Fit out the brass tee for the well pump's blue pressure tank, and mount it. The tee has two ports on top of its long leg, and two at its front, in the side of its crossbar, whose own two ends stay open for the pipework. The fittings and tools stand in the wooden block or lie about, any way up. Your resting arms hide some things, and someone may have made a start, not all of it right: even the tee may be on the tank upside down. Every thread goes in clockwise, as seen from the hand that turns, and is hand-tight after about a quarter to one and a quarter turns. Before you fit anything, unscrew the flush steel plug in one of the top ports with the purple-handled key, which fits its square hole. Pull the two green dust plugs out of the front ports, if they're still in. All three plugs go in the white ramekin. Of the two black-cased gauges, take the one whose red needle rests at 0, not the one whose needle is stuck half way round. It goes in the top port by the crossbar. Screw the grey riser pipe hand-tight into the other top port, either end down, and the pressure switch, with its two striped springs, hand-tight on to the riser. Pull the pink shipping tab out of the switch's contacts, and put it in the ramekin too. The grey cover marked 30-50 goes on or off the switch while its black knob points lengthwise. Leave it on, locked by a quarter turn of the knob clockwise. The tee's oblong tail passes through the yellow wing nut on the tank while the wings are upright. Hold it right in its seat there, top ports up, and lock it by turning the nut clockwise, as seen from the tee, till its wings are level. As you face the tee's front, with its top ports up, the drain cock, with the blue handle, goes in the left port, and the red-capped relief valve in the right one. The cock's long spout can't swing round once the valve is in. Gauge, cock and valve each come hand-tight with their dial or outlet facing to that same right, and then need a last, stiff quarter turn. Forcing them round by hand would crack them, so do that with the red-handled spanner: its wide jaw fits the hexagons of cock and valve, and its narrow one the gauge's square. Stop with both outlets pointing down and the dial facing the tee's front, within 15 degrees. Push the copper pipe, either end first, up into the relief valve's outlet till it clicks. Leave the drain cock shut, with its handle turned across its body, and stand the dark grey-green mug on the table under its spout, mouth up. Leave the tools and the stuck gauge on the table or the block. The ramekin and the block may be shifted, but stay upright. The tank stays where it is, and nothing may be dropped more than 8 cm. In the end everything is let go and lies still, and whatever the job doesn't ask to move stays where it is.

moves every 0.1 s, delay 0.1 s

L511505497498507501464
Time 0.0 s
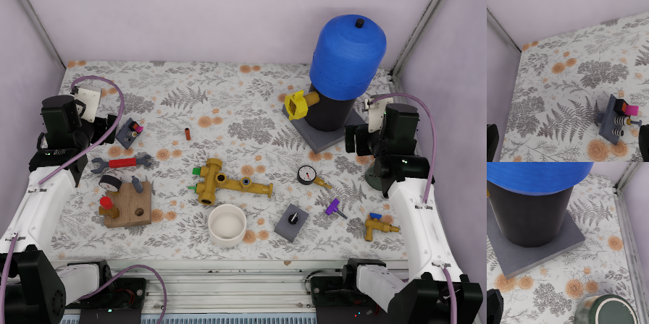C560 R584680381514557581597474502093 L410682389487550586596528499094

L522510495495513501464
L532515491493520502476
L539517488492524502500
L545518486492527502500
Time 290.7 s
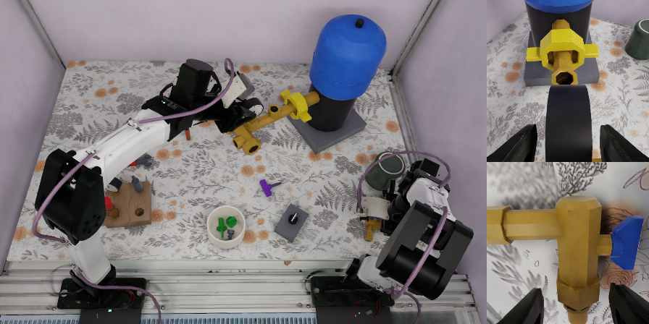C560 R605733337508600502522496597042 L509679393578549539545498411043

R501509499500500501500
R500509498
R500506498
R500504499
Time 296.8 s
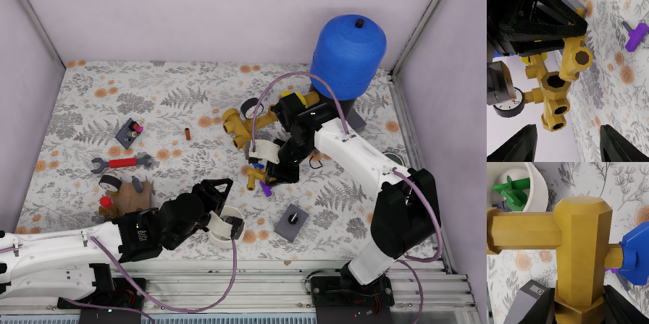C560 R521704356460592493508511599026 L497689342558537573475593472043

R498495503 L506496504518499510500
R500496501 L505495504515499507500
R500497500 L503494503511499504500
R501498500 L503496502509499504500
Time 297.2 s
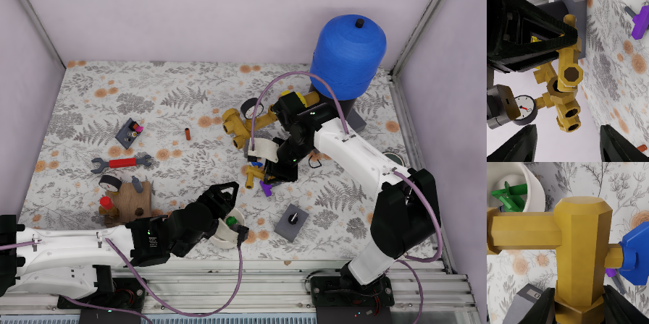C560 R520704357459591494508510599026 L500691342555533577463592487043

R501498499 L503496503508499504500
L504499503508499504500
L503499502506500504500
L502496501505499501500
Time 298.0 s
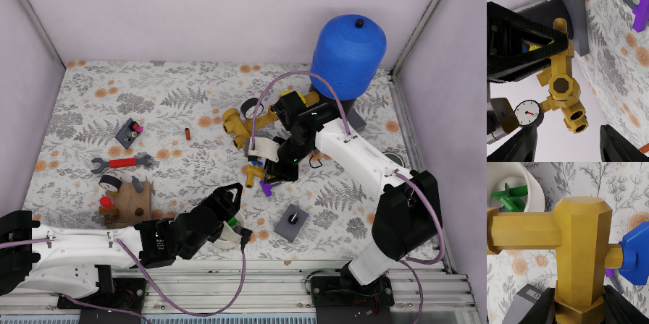C560 R520703357459591496508508599026 L502692343553531579456590494043

L499495501
L500497500
L500498500
hold
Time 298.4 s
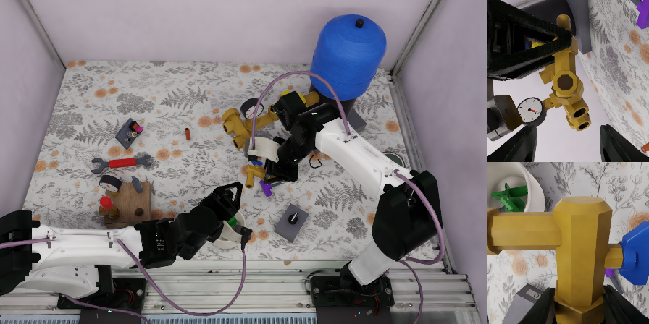C560 R520703357459591496508508599026 L502691343553530580457590495043

hold
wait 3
L503499503500502497500
L506498506500503495500
L510500511500503495500
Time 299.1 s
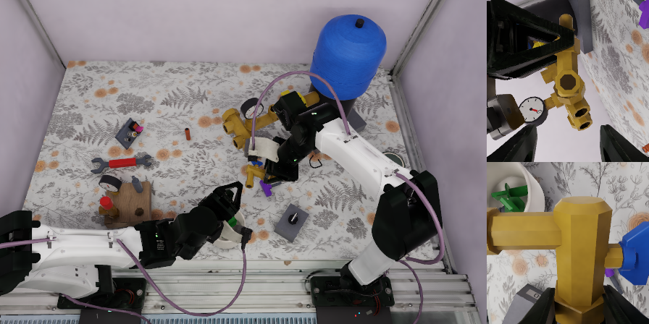C560 R520703357459591496508508599026 L502691343553529580458591496043

L513503514500503496500
L515506518499503498500
L517504519500503498500
L518501520500503498500
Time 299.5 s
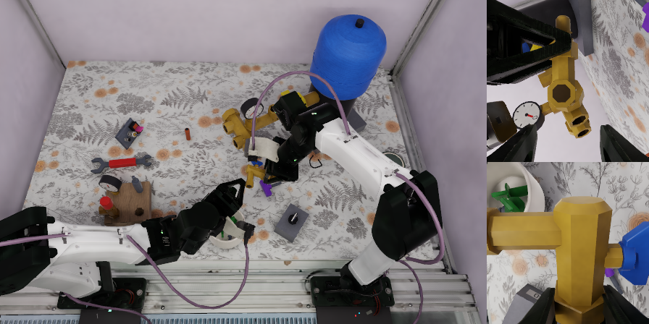C560 R520703357459591496508508599026 L503694347554529579458591495043

L521497521500502497500
L519490516501502495500
L519490516501503495500
L517492514500503496500
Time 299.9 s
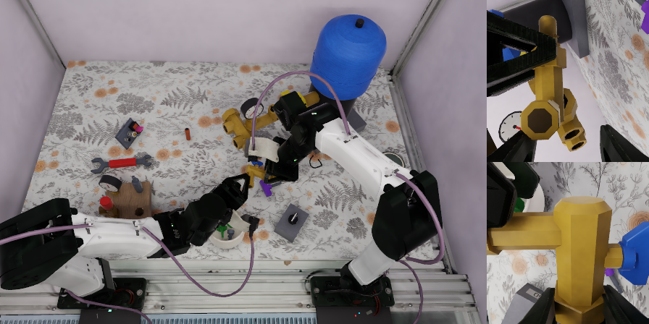C560 R520703357459591496508508599026 L506697352553530580457590495043

L517493515500502497500
L515493512500502497500
L513492510500502497500
L512491511501502497500
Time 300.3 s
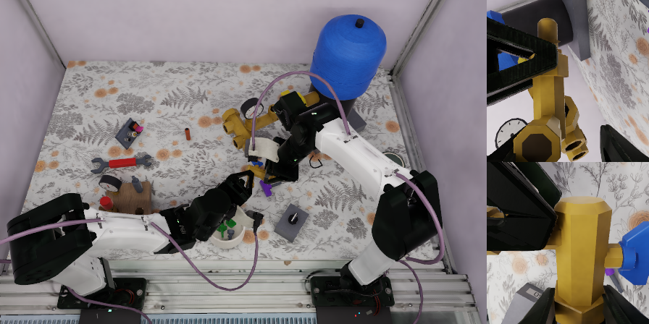C560 R520703357459591496508508599026 L509698355553530579458590494043

L512492512501502497500
L512492512501502497500
L511493512
L510494513500501498500
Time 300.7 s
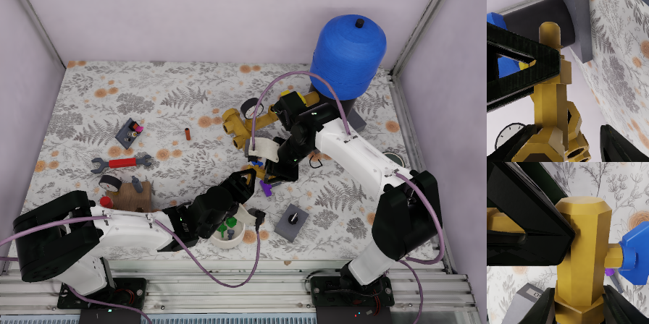C560 R520703357459591496508509599026 L510699356554529579458591495043

L509494511
L508493508
L507492506
L507492505
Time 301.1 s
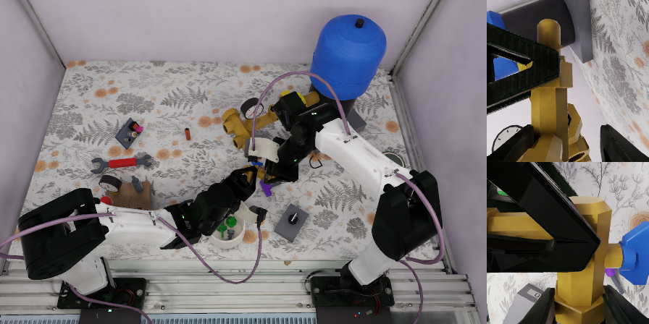C560 R520703357459591495508509599026 L511699358554529579458591495043

L507492506
L507492506
L506493505
L504497502
L501501500499501501460
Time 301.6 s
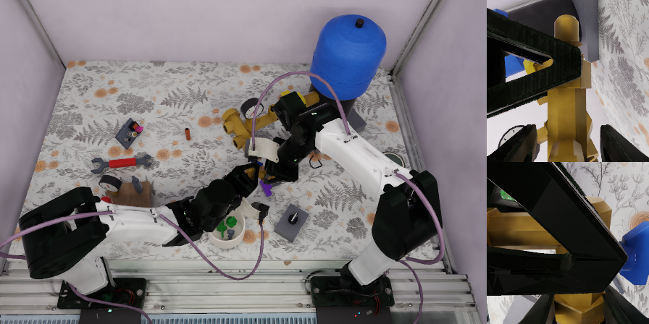C560 R520703357459591495508509599026 L512697359555527579460592496043

L500503499499500501460
L499503500499500501471
L500501500500500500479
L500501500500500501479
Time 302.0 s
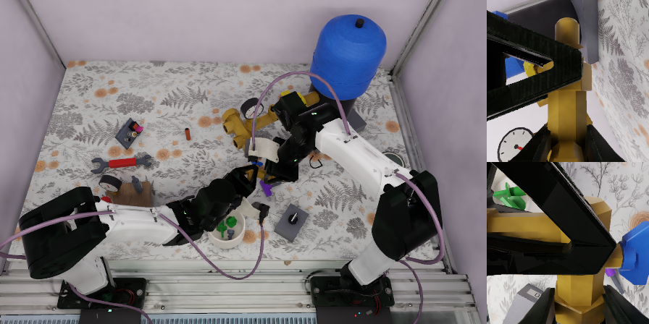C560 R520703357459591495508509599026 L513697359555528579460591495022

L500501500500500501479
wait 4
R500500500500500500518
R500500500500500500518
R500500500500500500517
L500498500
L500494500501499497490
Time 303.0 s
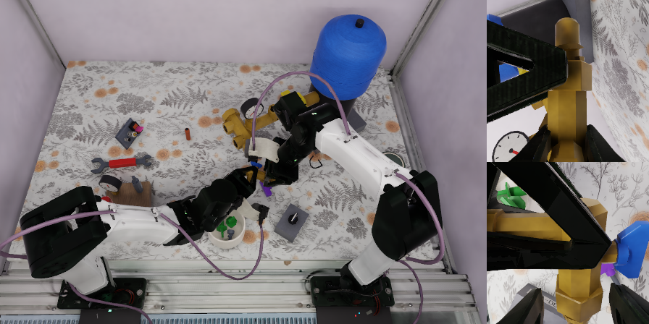C560 R520703357459591495508509599042 L512699359554531578457590495022

L501493500501499497490
L500494500501499497490
R506495497498500499500 L500494500501499497490
R511490493496500498500 L501494500501500497490
R514481495497500498500 L499500499498499498490
R514471501499500500500 L497506498496499499490
R511465509503501502500 L491511498490496499490
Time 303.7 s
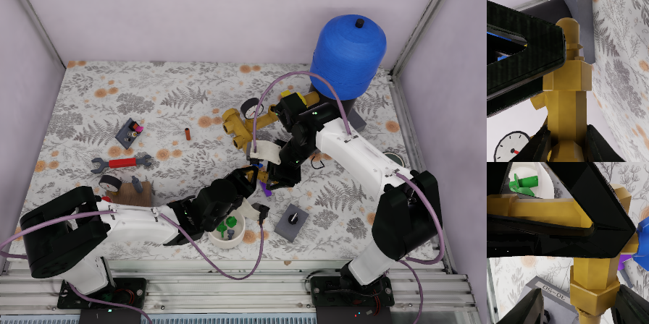C560 R522702355461592492507512599042 L513698359555530578458591495022

R508466511505502503500 L485514497486494499490
R506476508504501502500 L479514496481492498490
R504483505503501502500 L474507497478490495490
R503486504503501502500 L472501499477488493490
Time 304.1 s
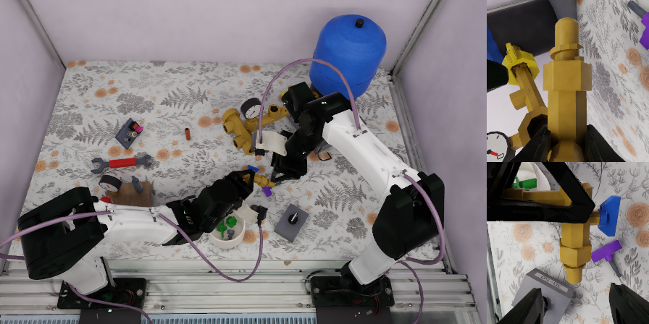C560 R524696357460591493508511599042 L510702358552538577459590483022

R502487505503501502500 L472500500475487492490
R501487505503501502500 L473504498474487492490
R501487506503501502500 L472508497473488493490
R501489505503501502500 L472510496472488493490
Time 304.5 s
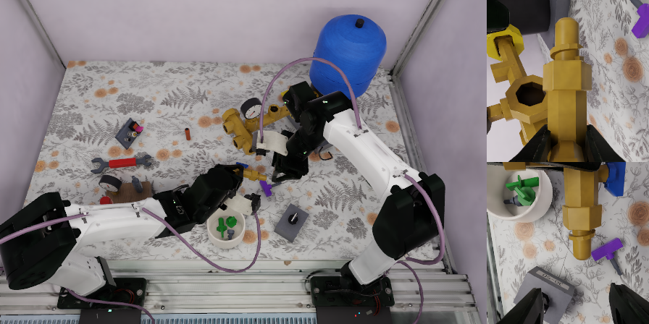C560 R524695357460591493508511599042 L503699360546548575471588462022

R500493503 L473509496472488493490
R500497500 L474507496472488492490
L475506495472489492490
L476506495472489492490
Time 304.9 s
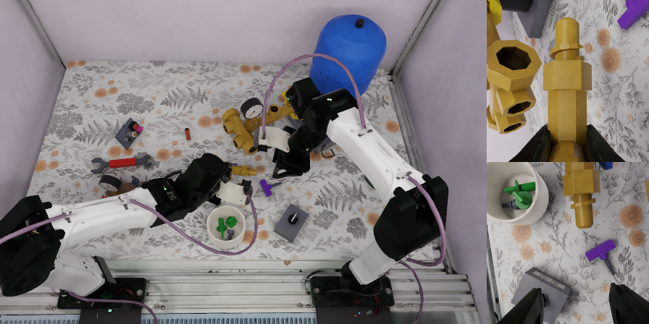C560 R524693358459591495508509599042 L496700362542560568485579440022

L477506494472489492490
L478505494472489492490
L478506494472489492490
L479506494472489492490
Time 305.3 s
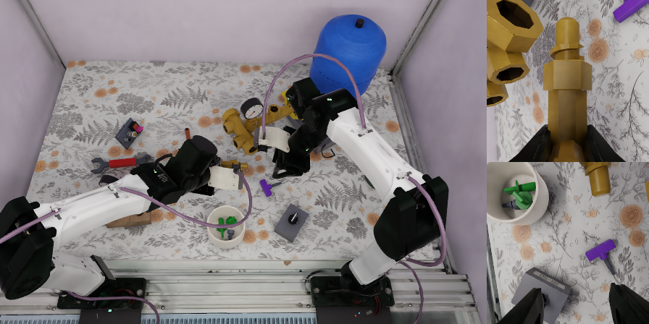C560 R524693358459591495508509599042 L490699364540570559500565424022

L480507494471489492490
L482509494470490493490
L483512494469490493490
L483515493468490494490
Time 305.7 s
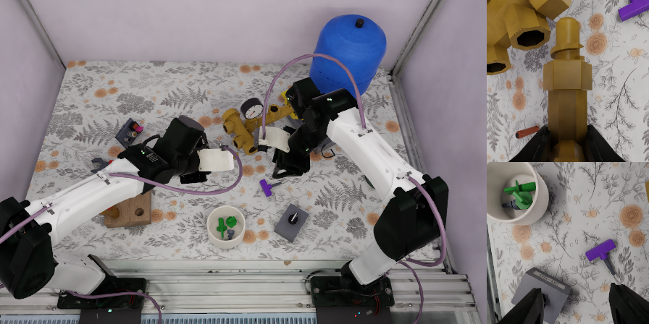C560 R524693358459591495508509599042 L484697368541576550516548414022

L484515492468490493490
L485512492468490493490
L486511493468490492490
L486510493468490492490
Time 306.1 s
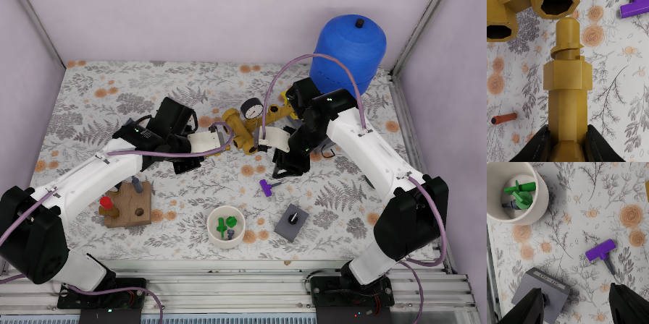C560 R524693358459591495508509599042 L480698371542583537529526408022

L487509493468490491490
L488509495469490491490
L490507495471491492490
L494507492476494493490
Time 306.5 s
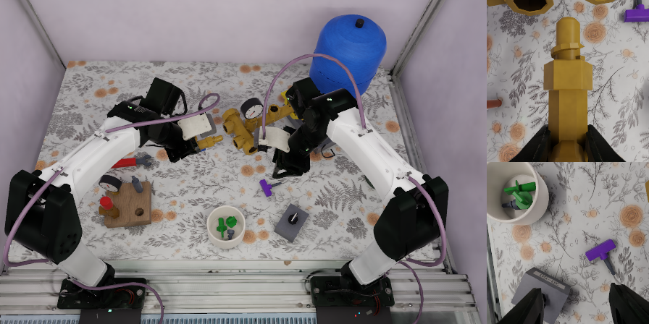C560 R524693358459591495508509599042 L475698376545585525542505409022

L497506491479495494490
L499506490482497495490
L500505492484497496490
L499505493485497496490
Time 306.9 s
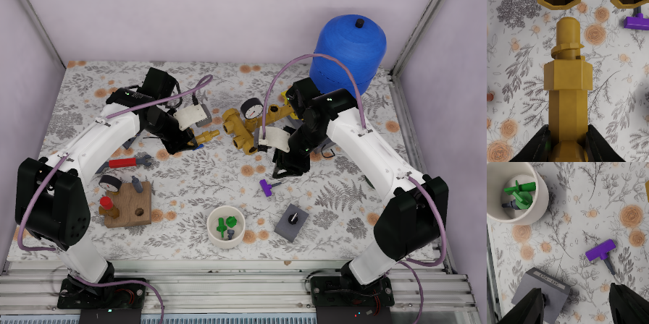C560 R524693358459591495508509599042 L474698379548586518547492412022

L499505490486498497490
L500505490487498497490
L502505491488499497490
L503505492488499497490
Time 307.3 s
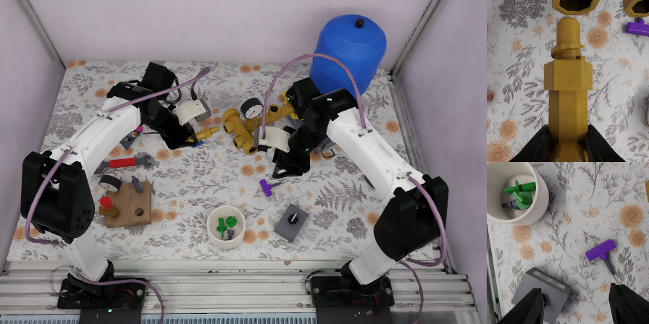C560 R524693358459591495508509599042 L474698381549586516549488414022

L502506490489499497490
L501506488489500498490
L500506486490500498490
L499505486490500498490
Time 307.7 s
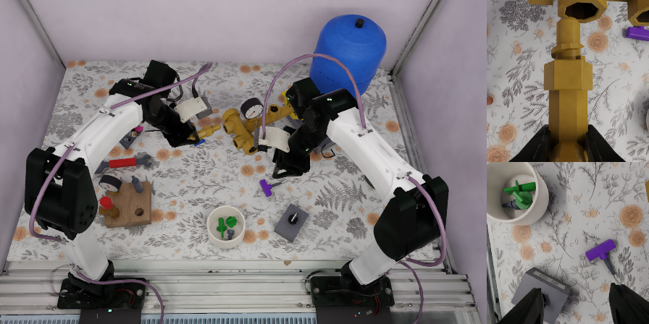C560 R524693358459591495508509599042 L474699383550585515550486414022

L499506486491500498490
L499506486491500498490
L499505488492500499490
L500505490493500499490
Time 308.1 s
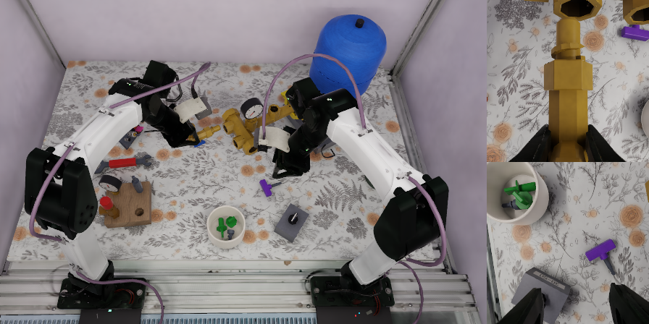C560 R524693358459591495508509599042 L474699381551585513550483415022

L500505493495500500490
L500502496
hold
hold
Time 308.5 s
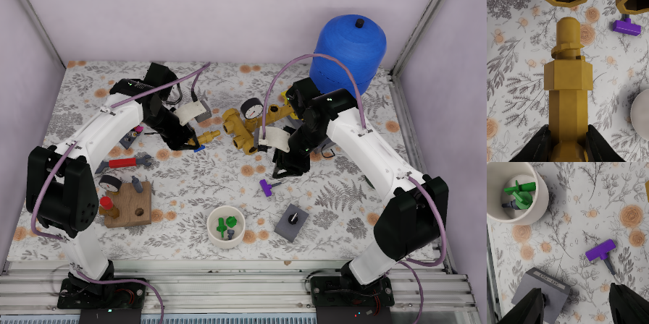C560 R524693358459591495508509599042 L474700379551586508550478416022

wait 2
L503500502
L506500503501500499490
L505500504
L508501505
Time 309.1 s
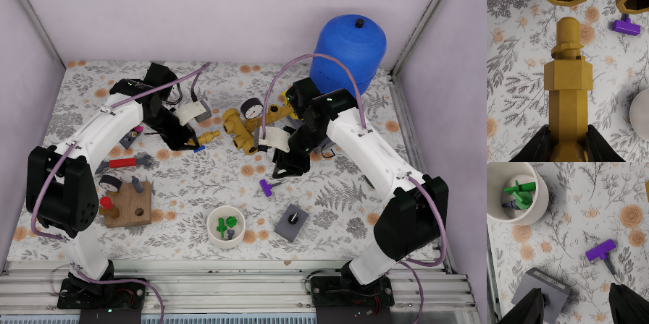C560 R524693358459591495508509599042 L474700379551586508550477417022

L510501506
L512501507
L511499508503501499490
L511497507504501498490
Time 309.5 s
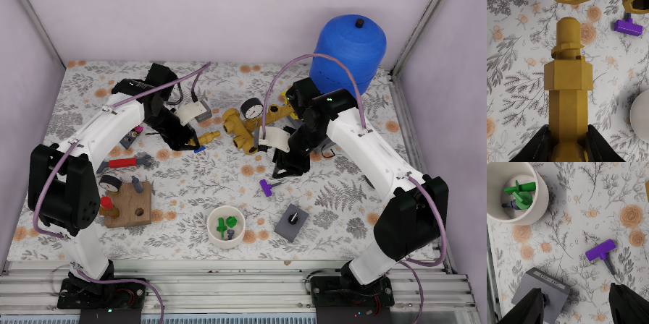C560 R524693358459591495508509599042 L475701380551586507551476418022

L511496506504502499490
L510496505503502499490
L509497505503502499490
L508497504503501499490
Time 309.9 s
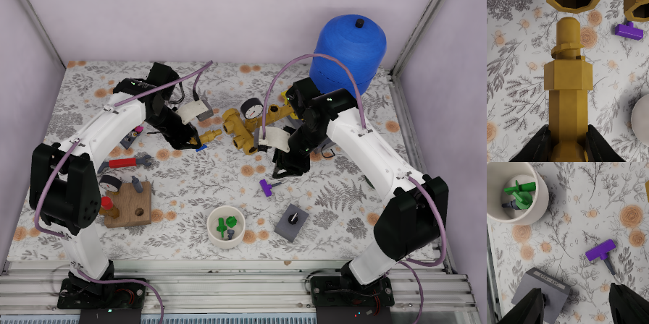C560 R524693358459591495508509599042 L476701381551585508551477417022

L507498503
L507498503
L506498502
L504499502
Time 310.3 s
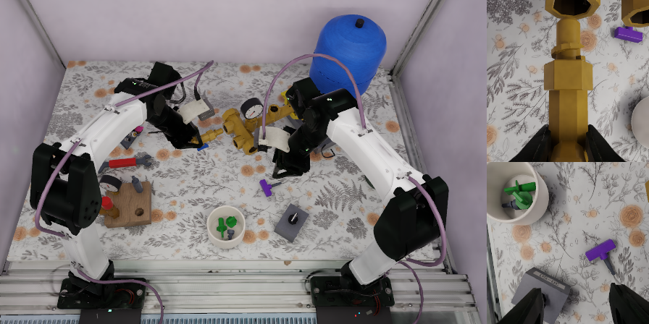C560 R524693358459591495508509599042 L477701381552585508551477417022

L502499502
hold
hold
hold
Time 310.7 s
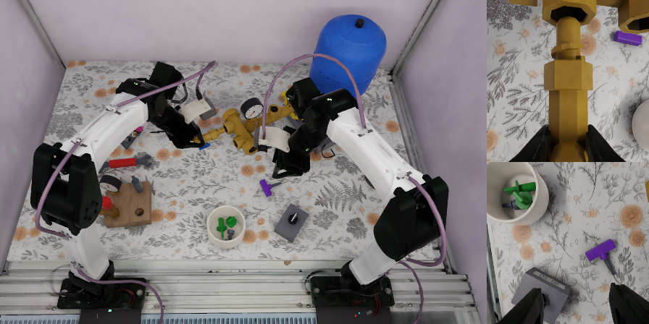C560 R524693358459591495508509599042 L478700381552585509550478416022

hold
L500500500
L501500501499500500490
L502500501
L503501501
L503502500
L503502499498501501490
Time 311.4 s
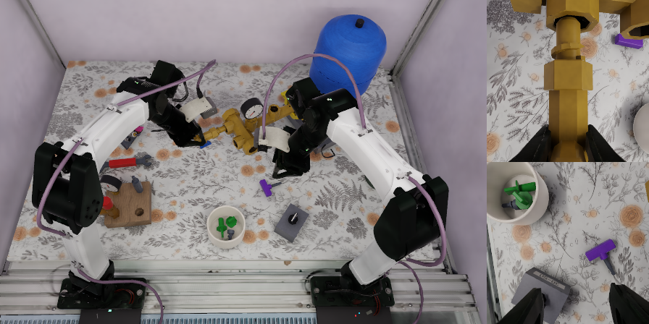C560 R524693358459591495508509599042 L478700382553585510550478416022

L503501500
L502501500
L500502497
L499502496
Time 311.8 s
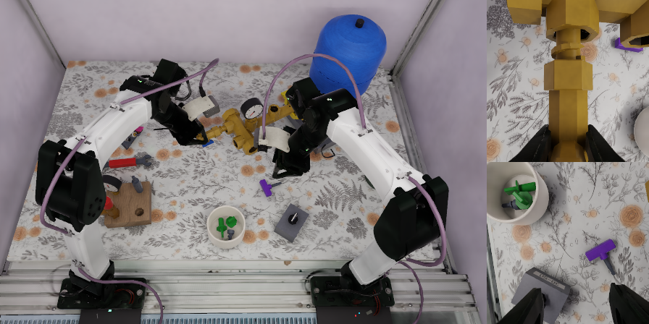C560 R524693358459591495508509599042 L480700383553584510550479416022

L498502496
L498502496
L498502496
L498502496
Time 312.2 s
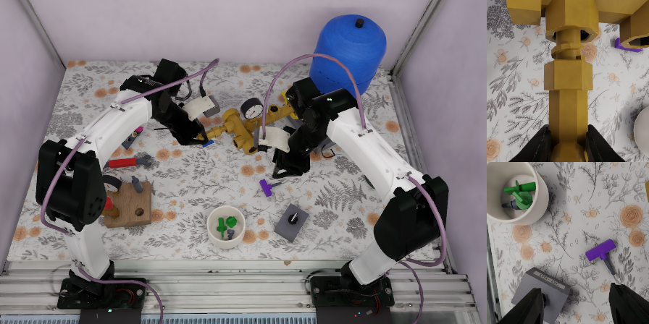C560 R524693358459591495508509599042 L480700383553584509550478416022

L498502497
L499501498
hold
hold
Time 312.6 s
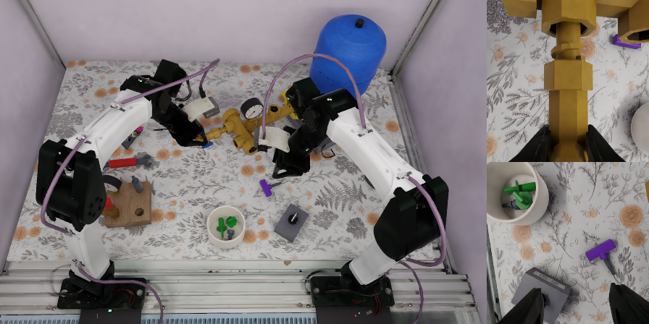C560 R524693358459591495508509599042 L479700382552585508550477416022

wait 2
L502500502
L504500504
L507500505
L509500506
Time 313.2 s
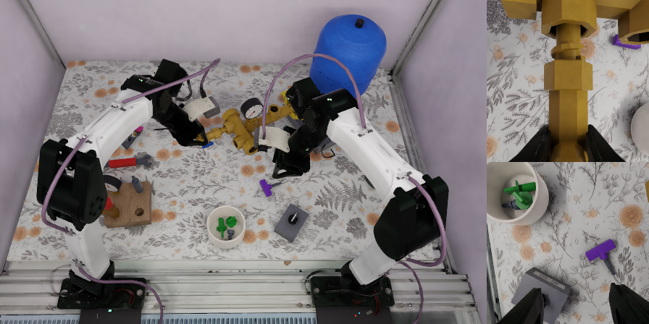C560 R524693358459591495508509599042 L480700383552585508549477416022

L507500504
L506500504
L506500504501499500490
L506501504
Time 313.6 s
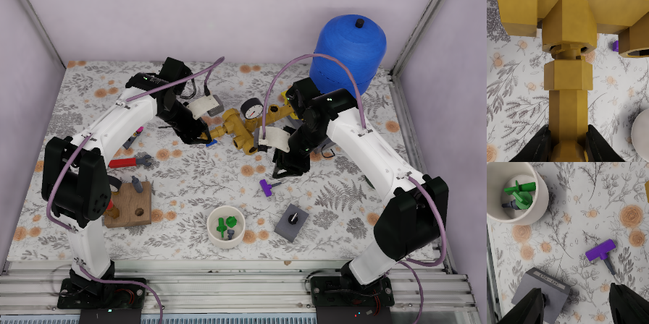C560 R524693358459591495508509599042 L482700384552585507549477416022

L506501504
L507501505
L506501505
L505501503
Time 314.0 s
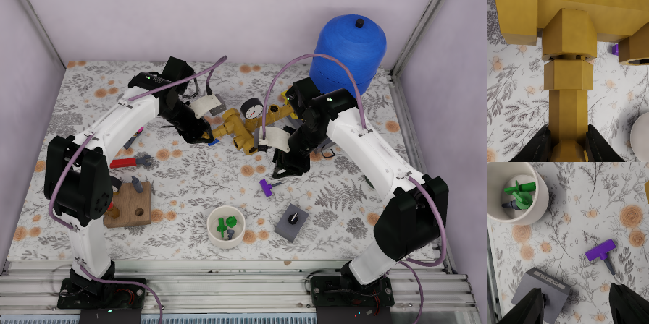C560 R524693358459591495508509599042 L484700385553585507550477416022

L503501503
L503501503
L503501503
L503501502
L503501503
L503501502
L503501502
L503501502
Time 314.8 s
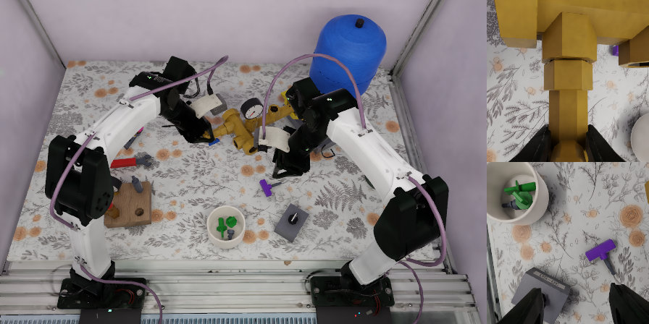C560 R524693358459591495508509599042 L484700385552585508550477416022

L503501502
L502501502
L503501502
L502501502
L502501502
R506495494499500499500 L503501502
R511489488498499499500 L503501502
R513483489499500499500 L501501508504499500490
R513477492502500501500 L500500513507499501490
R509480496503500502500 L501500512511499504490
R505486497 L501500511514499506490
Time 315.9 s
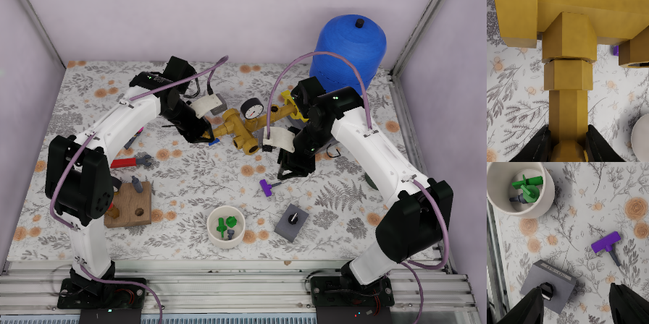C560 R527690356459591494509510599042 L484700385552585508550477416022

R502493497 L501500511518499507490
R500495498 L500500511519498507490
R500495499 L500499512520498507490
R500495499 L500499512519498507490
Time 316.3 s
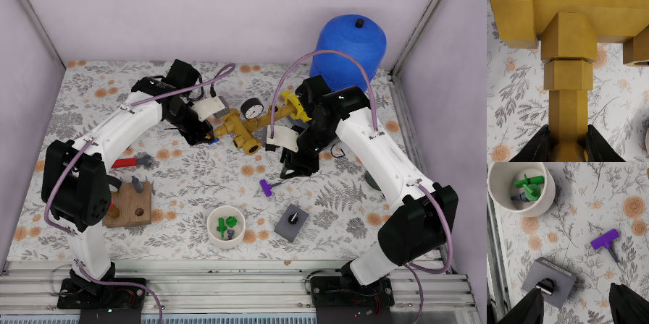C560 R528688355459591495509509599042 L484700385545587517551490415022

R500496499 L500499511519498507490
R500496500 L500498512519498507490
R500497500 L500498512519498506490
R499498500 L500498512519499506490
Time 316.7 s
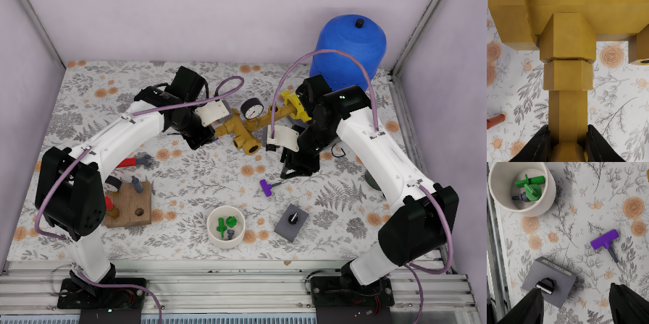C560 R528688355459591495508509599042 L484700385538588528552505414022

R499499499 L500497512519499506490
L500496512519499506490
L500496512519499506490
L500496512519499506490
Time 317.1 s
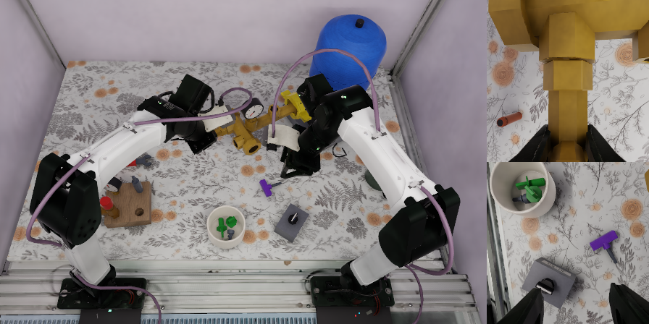C560 R528687355458591496508508599042 L484700385531586539551520416022

L500495512519499506490
L500495512519500506490
L500494512520500506490
L500494512520500506490
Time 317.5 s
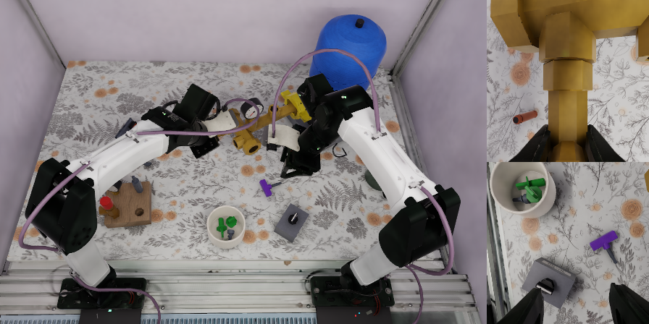C560 R528687355458591496508508599042 L484700385524583550549534420022

L501493511520500506490
L501493511519500505490
L501492511519500505490
L501492511519500505490
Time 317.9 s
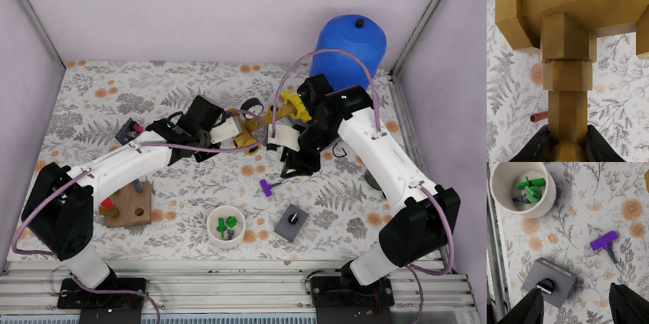C560 R528687355458591496508508599042 L484700385518577561546548425022

L501491511519500505490
L501491511519500504490
L502490510519500504490
L502490510520500504490
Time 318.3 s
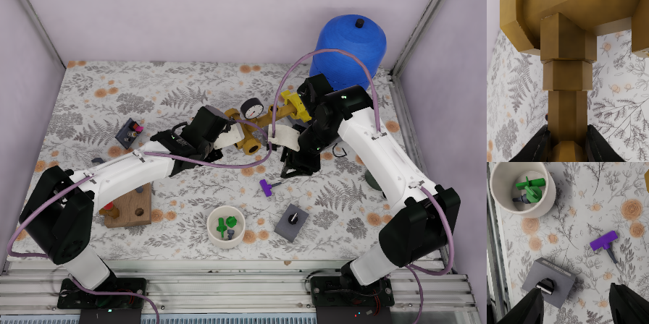C560 R528687355458591496508508599042 L483700386512570570541561432022

L502489510520500504490
L502488510519501504490
L503488509519501504490
L503487509519501504490
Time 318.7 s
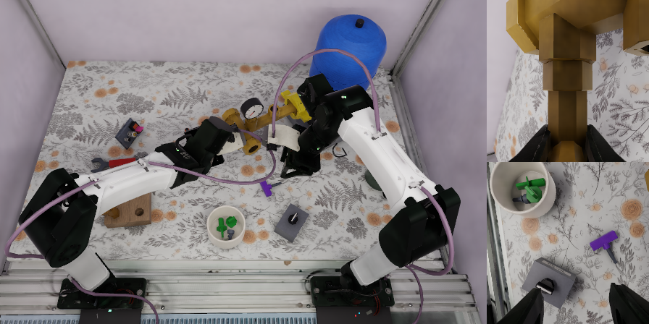C560 R528687355458591496508508599042 L483699386506561579536573441022

L504487508519501503490
L504486508518501503490
L504484509519501503490
L504481509520501502490
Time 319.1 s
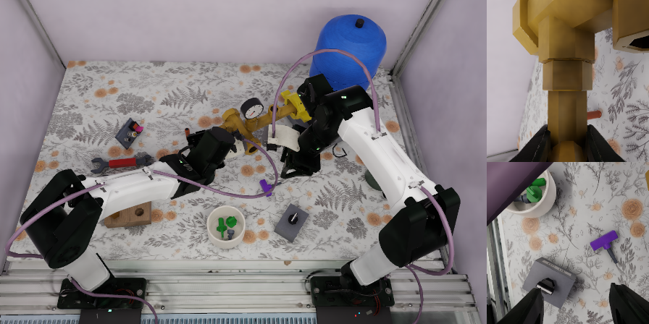C560 R528687355458591496508509599042 L483699386502551586530582451022

L504485508517501501490
L504488506513501500490
L503491504510501500490
L503494503508502500490
